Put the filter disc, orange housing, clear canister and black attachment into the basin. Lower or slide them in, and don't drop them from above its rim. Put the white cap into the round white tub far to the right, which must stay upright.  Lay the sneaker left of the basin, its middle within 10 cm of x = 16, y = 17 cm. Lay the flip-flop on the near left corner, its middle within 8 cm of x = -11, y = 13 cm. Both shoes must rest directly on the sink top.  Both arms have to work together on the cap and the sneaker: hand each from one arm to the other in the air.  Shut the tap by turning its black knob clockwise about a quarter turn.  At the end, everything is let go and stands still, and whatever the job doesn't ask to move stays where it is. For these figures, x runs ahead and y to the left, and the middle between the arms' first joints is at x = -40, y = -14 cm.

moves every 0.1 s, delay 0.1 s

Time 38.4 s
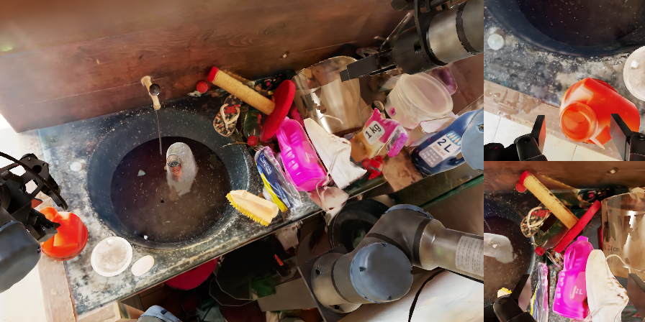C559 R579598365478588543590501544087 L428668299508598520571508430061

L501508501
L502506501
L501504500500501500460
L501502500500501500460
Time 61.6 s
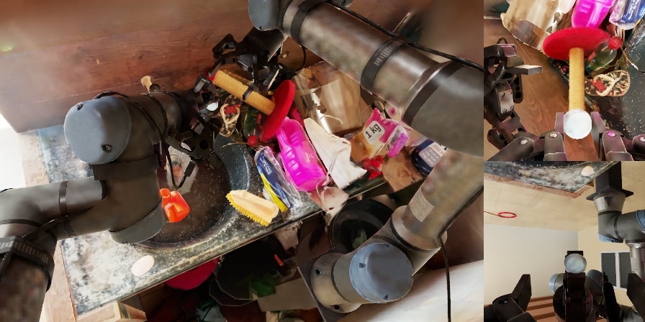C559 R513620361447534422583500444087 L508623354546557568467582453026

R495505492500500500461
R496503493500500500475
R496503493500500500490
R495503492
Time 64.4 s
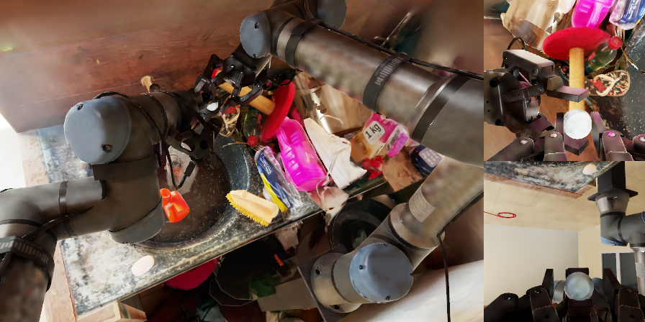C559 R507625352447534422583500444048 L508623354546557568467582453026

R500500499500500500460
R500500499500500500467
R500500499500500500474
R500500499500500500474
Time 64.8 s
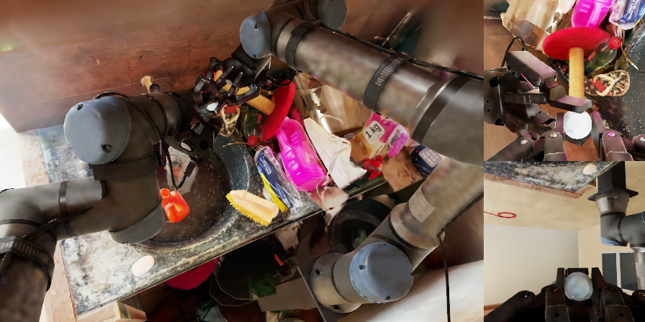C559 R507625352447534422583500444027 L508623354546557568467582453026

R500499499500500500474
R500499499
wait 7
L501500500500500500525
L501500500500500500525
L500500500500500500525
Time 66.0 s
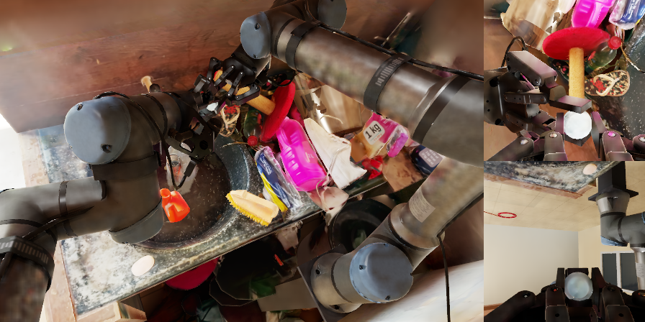C559 R507625352447534422583500444027 L508623354546557568467582453030

L500500500500500500516
hold
hold
hold
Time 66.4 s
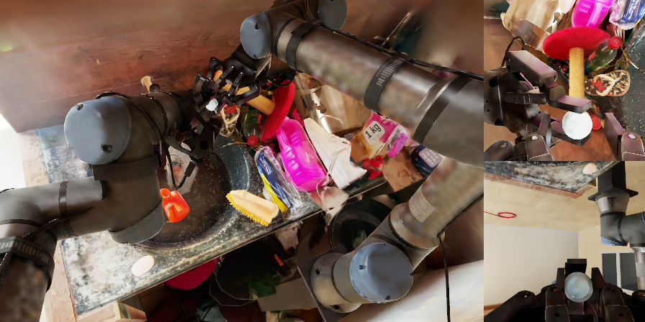C559 R507624352447534422583500444027 L508623354546557568467582453051

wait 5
L498497497500500500537
L496495494500500500537
L494493491500500500537
L494493491500500500523
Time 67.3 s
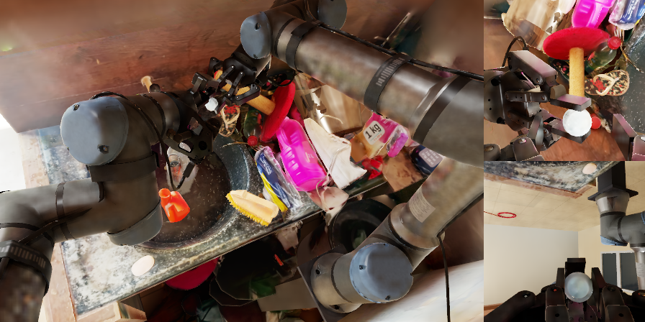C559 R507624352447534422583500444027 L507621352546557568467582453078

L495491493500500500510
L496490494
L497489496
L498488498
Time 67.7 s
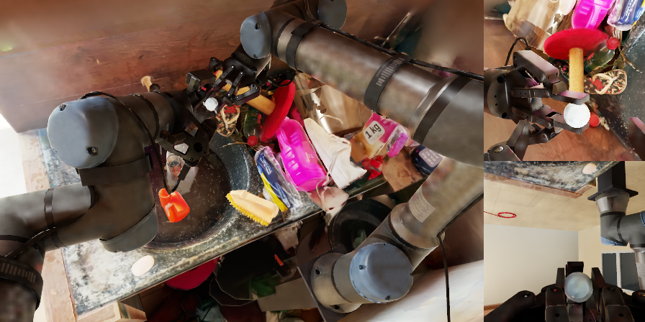C559 R507624352447534422583500444027 L505618350546558568468582452088

L499491500
L500495501
hold
hold
